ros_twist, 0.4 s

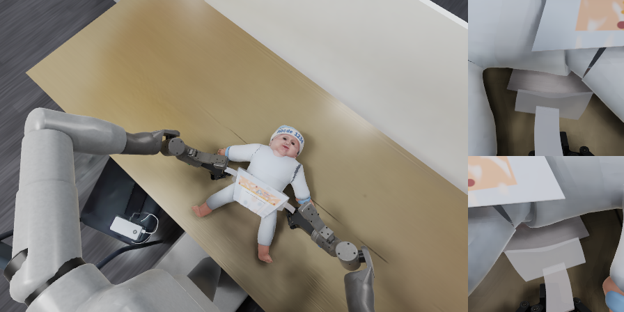R 425 -58 25, 8 76 -64, 99 -11 0, 0. L 379 195 24, 33 -69 -65, -90 -44 1, 0. Camera 246 53 937, 21 18 -96, 67 -74 0

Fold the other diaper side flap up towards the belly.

right_twist: {linear: {x: 0.005, y: 0.030, z: 0.018}, angular: {x: 0.00, y: 0.00, z: 0.00}}
right_gripper: {position: 0.000}
left_twist: {linear: {x: 0.017, y: -0.030, z: 0.019}, angular: {x: 0.00, y: 0.00, z: 0.00}}
left_gripper: {position: 0.000}
